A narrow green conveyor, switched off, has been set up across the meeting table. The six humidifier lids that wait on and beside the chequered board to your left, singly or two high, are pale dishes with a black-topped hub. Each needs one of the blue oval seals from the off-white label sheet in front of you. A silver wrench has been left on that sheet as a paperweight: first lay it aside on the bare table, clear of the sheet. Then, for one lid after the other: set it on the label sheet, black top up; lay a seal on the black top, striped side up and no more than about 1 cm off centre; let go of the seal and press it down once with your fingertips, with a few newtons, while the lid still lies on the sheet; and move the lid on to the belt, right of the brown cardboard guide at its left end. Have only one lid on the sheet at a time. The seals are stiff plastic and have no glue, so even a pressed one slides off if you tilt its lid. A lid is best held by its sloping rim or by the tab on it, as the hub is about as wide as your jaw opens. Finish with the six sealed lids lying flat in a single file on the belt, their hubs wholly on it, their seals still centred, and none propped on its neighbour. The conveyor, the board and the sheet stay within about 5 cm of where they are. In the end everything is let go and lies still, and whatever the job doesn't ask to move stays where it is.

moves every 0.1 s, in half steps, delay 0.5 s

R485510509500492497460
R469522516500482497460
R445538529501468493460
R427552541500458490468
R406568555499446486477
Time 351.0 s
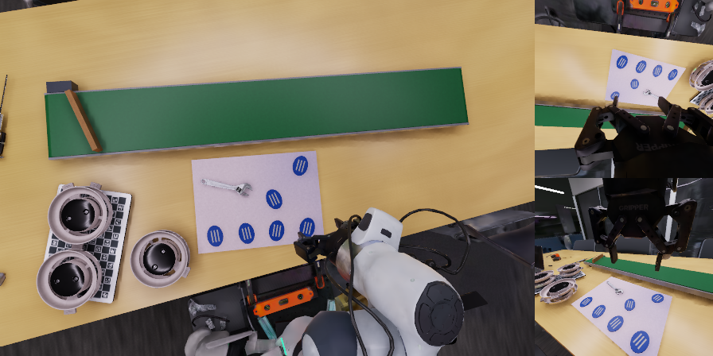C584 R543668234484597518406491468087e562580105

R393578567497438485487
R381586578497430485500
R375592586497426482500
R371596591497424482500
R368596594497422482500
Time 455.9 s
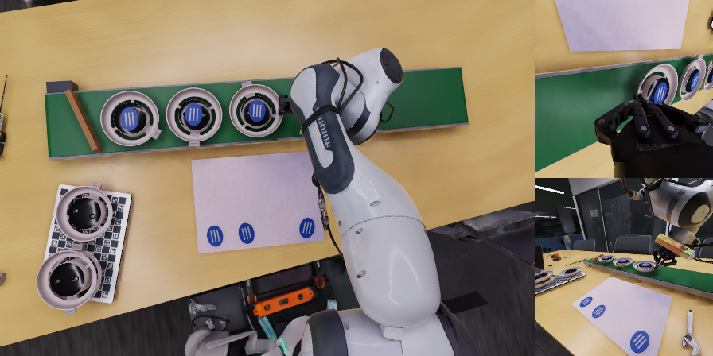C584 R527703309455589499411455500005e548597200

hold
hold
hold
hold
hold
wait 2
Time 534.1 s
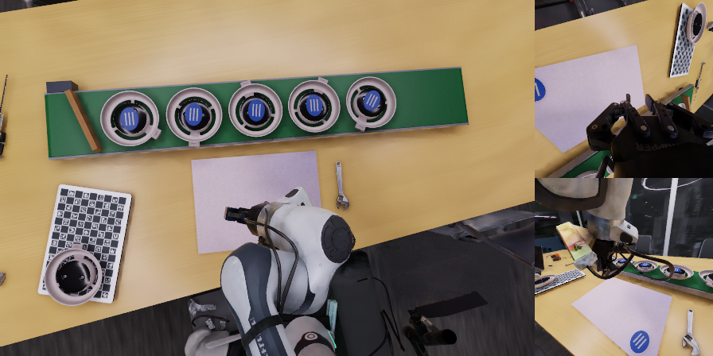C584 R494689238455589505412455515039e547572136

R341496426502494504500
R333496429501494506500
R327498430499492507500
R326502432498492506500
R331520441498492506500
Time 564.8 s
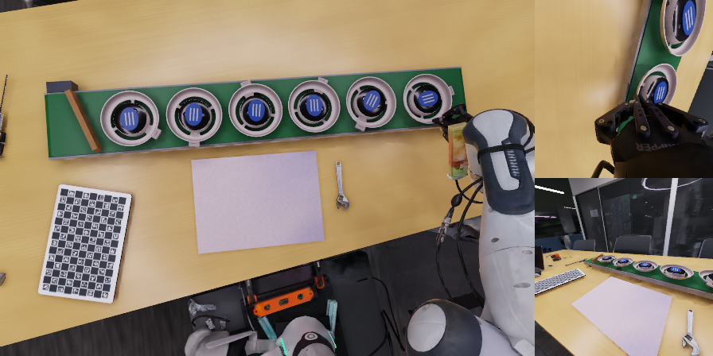C584 R641703307484589543468454583005e585599193

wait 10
R498498496500500500535
R498498496500500500535
R498500496500500500534
R498502496500500500525
R500492487499500502516
R502478481497500500508
R507454469
R510434459
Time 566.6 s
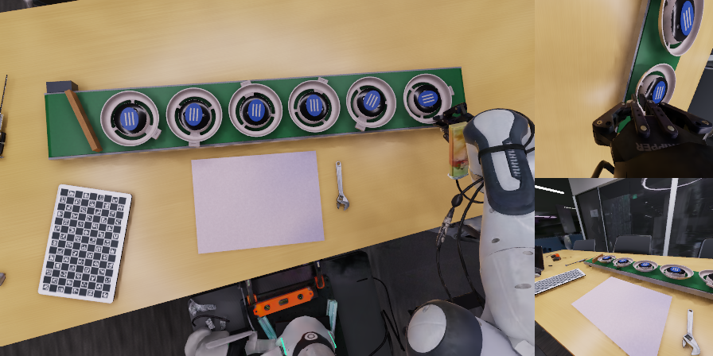C584 R641702308484588544468453583023e584599192

R511424452
R511422449
R507434454
R505448460
R500472472
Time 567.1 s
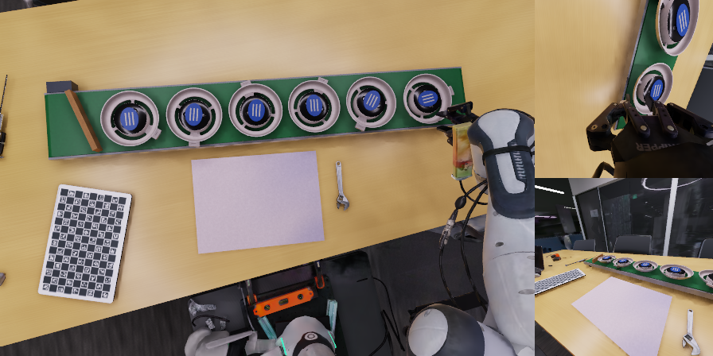C584 R642698306484589544468453583040e584596190

R498490480
R497504487
R499508492
R501508493
R501506496
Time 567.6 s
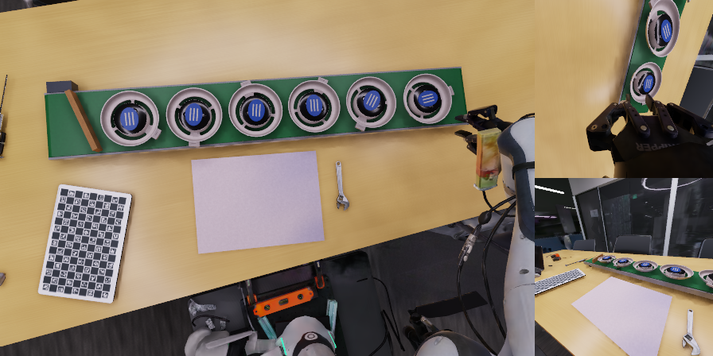C584 R644685300484588544468453583040e581591184

R501504496
hold
hold
hold
hold
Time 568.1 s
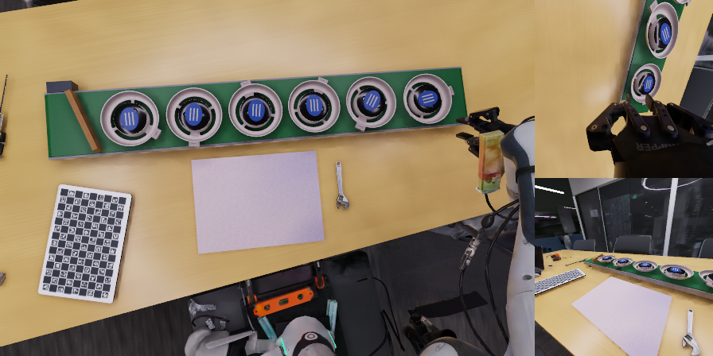C584 R644684298484589543468454583040e581590183

hold
hold
hold
hold
hold
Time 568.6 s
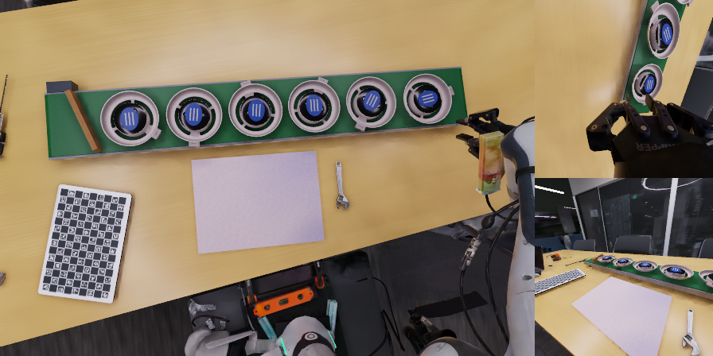C584 R644684298484589543468454583040e581590183

hold
hold
hold
hold
hold
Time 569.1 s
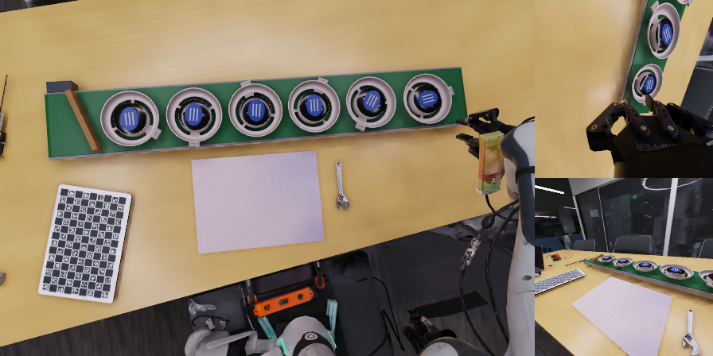C584 R644684298484589543468454583040e581590183

hold
hold
hold
hold
hold
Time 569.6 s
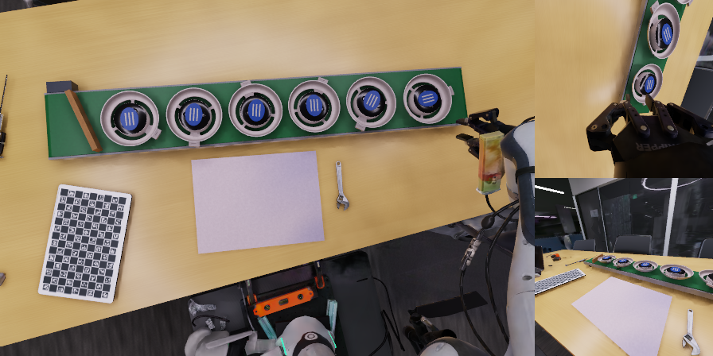C584 R644684298484589543468454583040e581590183

done
